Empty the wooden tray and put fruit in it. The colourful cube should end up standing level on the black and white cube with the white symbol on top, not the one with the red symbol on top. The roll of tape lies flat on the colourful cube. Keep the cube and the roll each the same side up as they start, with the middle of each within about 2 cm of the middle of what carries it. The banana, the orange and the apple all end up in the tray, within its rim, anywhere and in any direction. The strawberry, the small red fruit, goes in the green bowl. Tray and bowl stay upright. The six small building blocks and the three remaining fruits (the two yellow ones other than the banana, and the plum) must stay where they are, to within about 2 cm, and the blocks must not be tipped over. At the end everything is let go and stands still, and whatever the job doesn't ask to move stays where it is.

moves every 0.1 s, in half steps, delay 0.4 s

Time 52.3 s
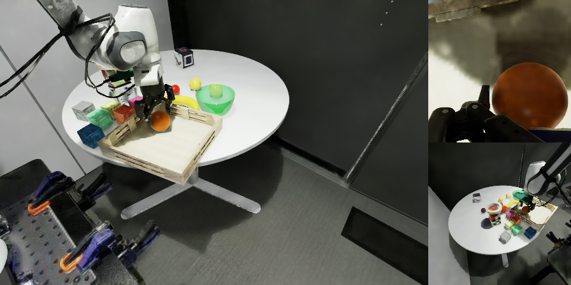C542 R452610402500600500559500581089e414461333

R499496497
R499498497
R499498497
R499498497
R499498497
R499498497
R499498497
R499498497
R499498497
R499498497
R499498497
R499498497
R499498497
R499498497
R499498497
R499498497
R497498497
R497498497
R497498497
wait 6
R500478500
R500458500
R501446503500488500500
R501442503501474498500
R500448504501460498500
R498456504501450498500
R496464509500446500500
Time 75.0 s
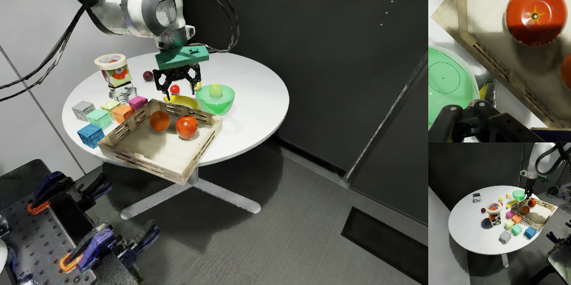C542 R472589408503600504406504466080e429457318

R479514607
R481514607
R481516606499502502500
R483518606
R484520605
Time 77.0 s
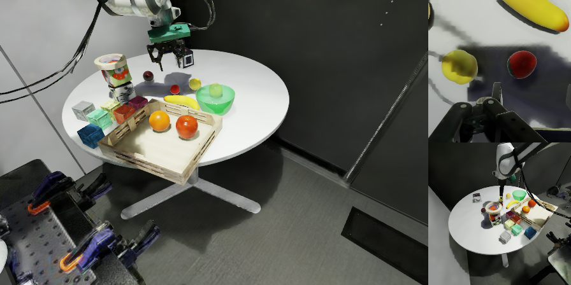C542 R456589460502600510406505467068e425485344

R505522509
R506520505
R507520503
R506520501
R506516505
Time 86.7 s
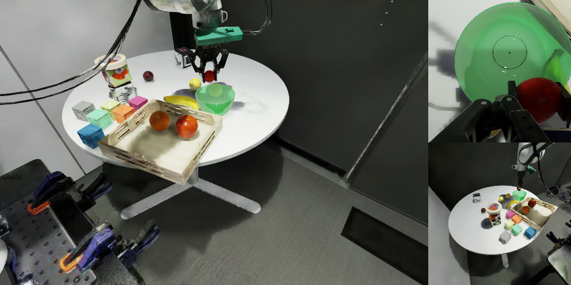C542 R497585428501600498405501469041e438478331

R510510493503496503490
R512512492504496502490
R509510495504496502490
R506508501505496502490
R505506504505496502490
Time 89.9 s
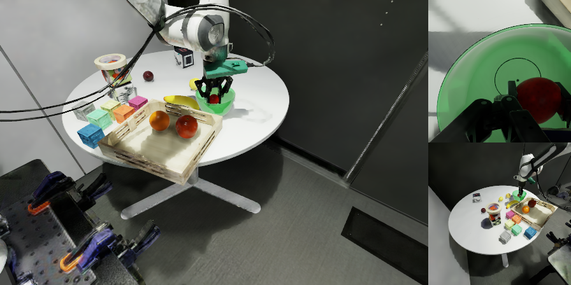C542 R500607424498600500405498468041e443489333

R514530513
R514524513
R514518513
R514514513
R514512513
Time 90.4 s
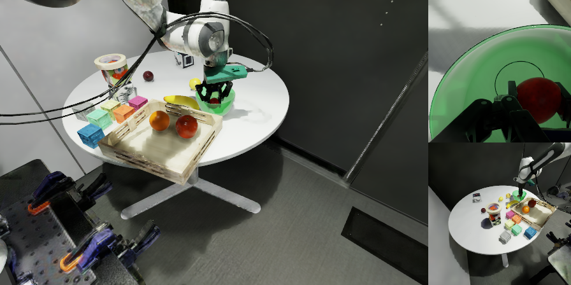C542 R500611425498600501405498468041e444492334

R510510511497498497514
R508508508497500497512
R505504502498502499512
R503498499497502501505
R500496496
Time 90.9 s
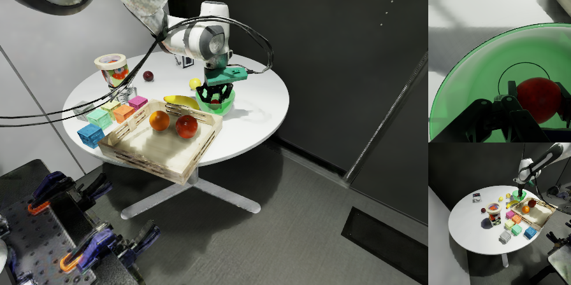C542 R501613425499600500405499467041e444494335

R498494495
R495496496
R495498496
R495498498
R495498498
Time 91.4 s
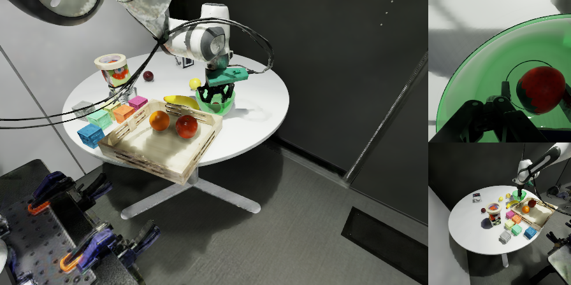C542 R502614427500600500406500467053e444497336

R496498498
R496498498
R496498498
R496498498
R496498498
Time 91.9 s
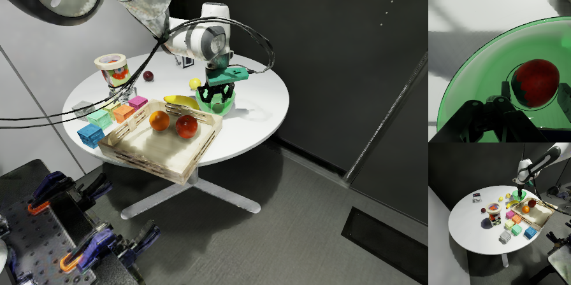C542 R502614426500600499405500467053e444497336

R496498498
R496498498
R497498497
R497498497
R499498497
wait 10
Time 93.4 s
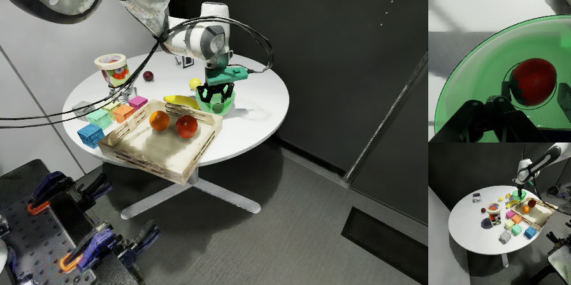C542 R502613426499600499405499468053e443496336

R500476500
R500452500
R500426500
R499406497
R493400497500490500500
R489402495499480502500
R471414500499464502500
R460424506499450502500
R443442514499444502512
R432456520498440499512
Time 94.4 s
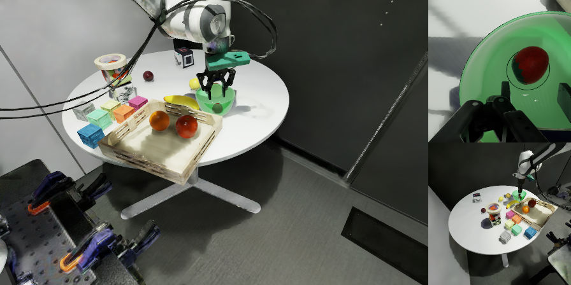C542 R502600427500600500406500467053e442489334

R424472523498440499509
R421482524498438499500
R421490526498438499500
R425494526498440499500
R450496519499456497500
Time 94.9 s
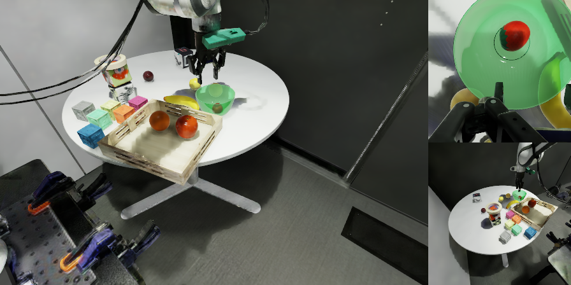C542 R493587431499600500418500442065e439480332

R457502518499460497500
R466504518501462498500
R468506518501464498500
R472506518501470498500
R479512517501476498500
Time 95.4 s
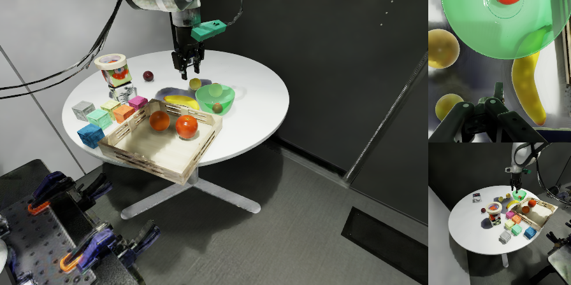C542 R479585436499600499441499419065e436477332

R486514516503482499500
R493518515503486499500
R496520514503488499500
R497522516503488497500
R496524520505490498500
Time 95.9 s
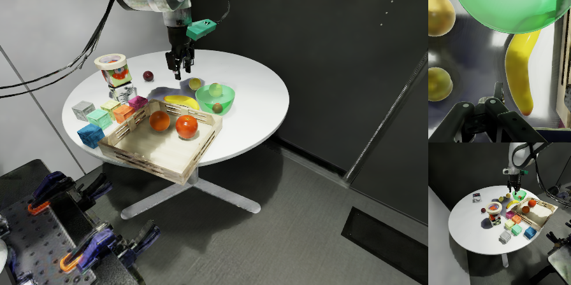C542 R472586437499600498455498411065e435476333

R498522523505490498500
R501518522505492498500
R505516522505492498500
R508514521507494499500
R510514522507494499500
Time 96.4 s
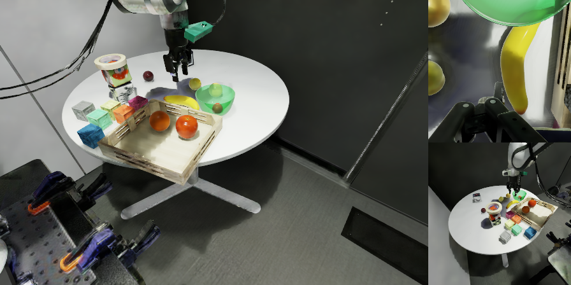C542 R469587437499600497458497409065e434476333

R510514522507494499500
R510514517504496500500
R510510513
R509504510
R507500510
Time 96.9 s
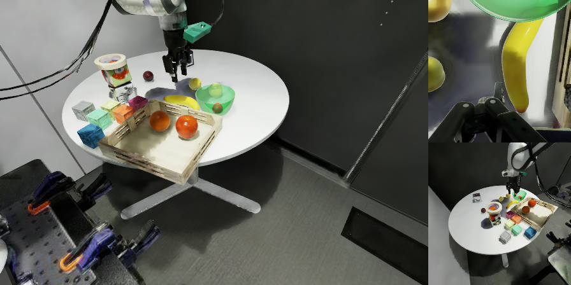C542 R469588438500600498460498408065e434477334

R501496507
R498496504
hold
hold
R498500495
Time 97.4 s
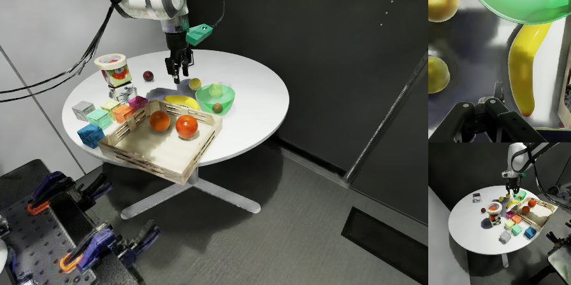C542 R470590439500600500462500408065e435478335

R498500495
R497500497
R497500497
R497500497
R497500497
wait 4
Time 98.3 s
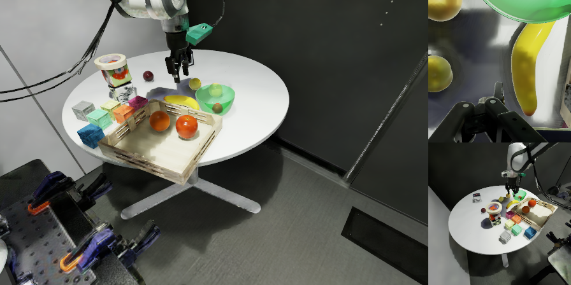C542 R470590440500600500461500408065e434479335

hold
R503518497
R504538495500504500500
R507560494
R508578497501506498500
R507586503503508497500
R507586510503510497500
R507562514506508496500
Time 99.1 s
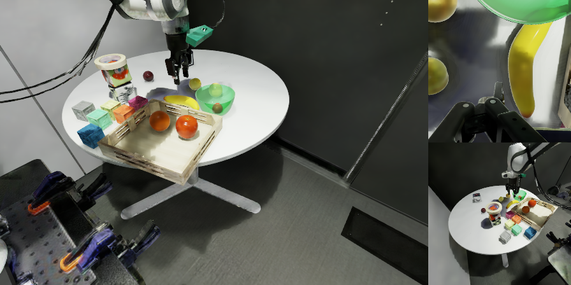C542 R470592439499600498461498408065e435480335

R507552518506508496500
R507544518505506494500
R508542517505506494500
R508538517505504494500
R509534515505504494500
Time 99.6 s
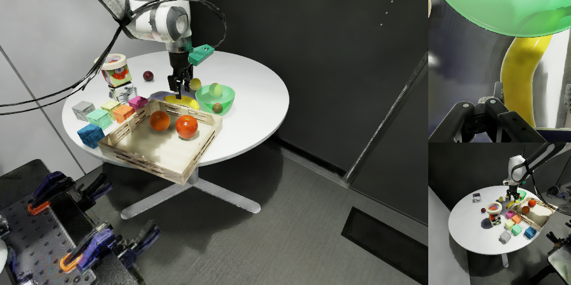C542 R470606436497600497458496409065e436486338

R509530515505504494500
R511526514505504494500
R511526516505502494500
R509526515505502494500
R509524515505502494500
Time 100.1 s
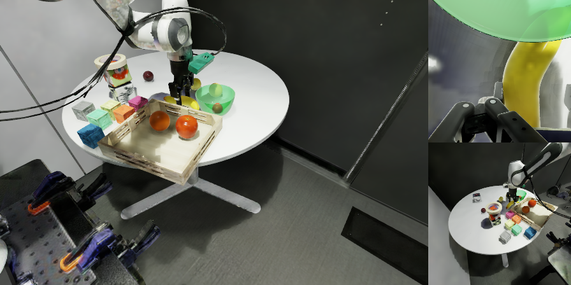C542 R470612437497600497457496410065e437490339

R510518513505502494500
R510512513503502493500
R510508513503502493500
R510506513503502493500
R509506510503502493500
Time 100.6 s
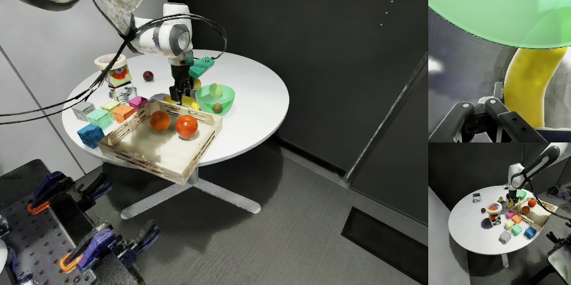C542 R470616437497600498457497410065e437492340

R509506510503502493500
R507506510504502495460
R504504506503502497460
R503502503503502499460
R502500501500500500460
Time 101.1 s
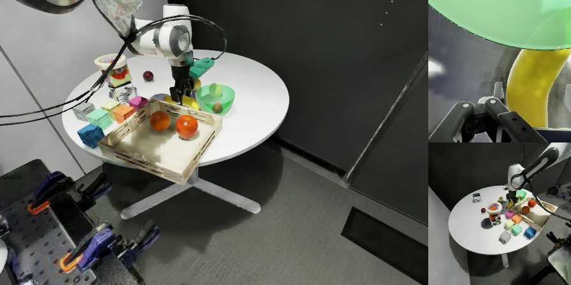C542 R470616438498600498457497410065e437493340

R500498500500500500460
R500500500500500500465
R499500497500500500467
R498500499500500500467
R498500499500500500467
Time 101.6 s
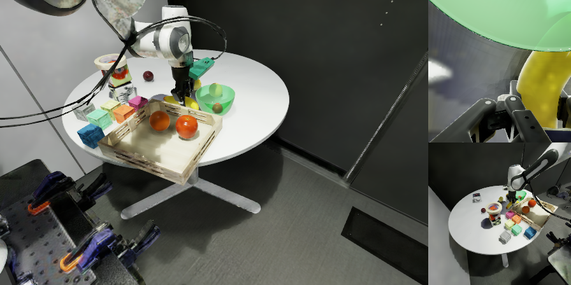C542 R471617439500600500456500410035e437494341

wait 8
R486476502
R470452509
R462424507
R455400502
R464388482
R473386462495500502490
R479392438492502503490
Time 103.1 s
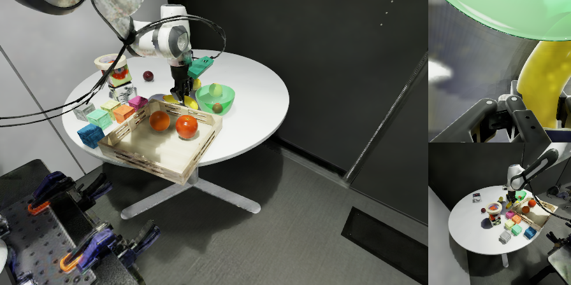C542 R470616440500600500456501410034e436493340

R480400423493502506490
R478412407493502506490
R473424394494502508490
R469440383495502506490
R466452380495500506490
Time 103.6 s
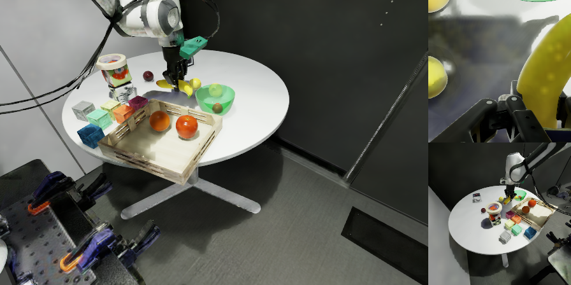C542 R466599442503600502456503410034e433481337

R466468380
R466478380
R466490380
R467496382
R467500382
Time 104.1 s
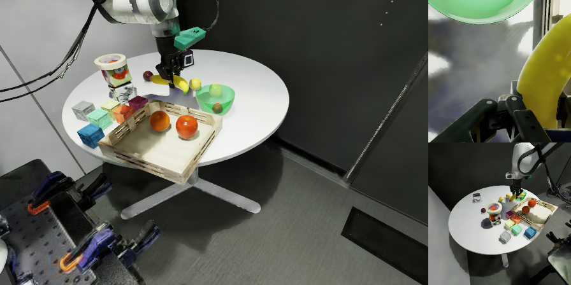C542 R465589428502600500454500411034e432467328

R468502385501498503490
R469504388
R470506390
R474510392
R475512393
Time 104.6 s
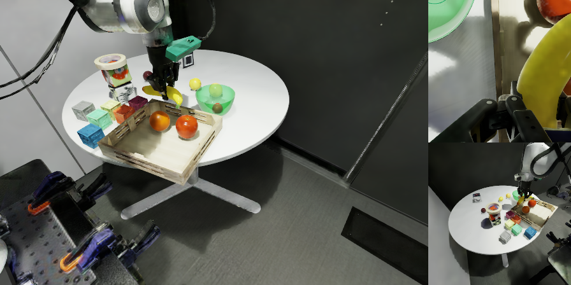C542 R462591411501600499453499412034e429458320

R478516396
R482520398
R484528403
R488534409
R491522432
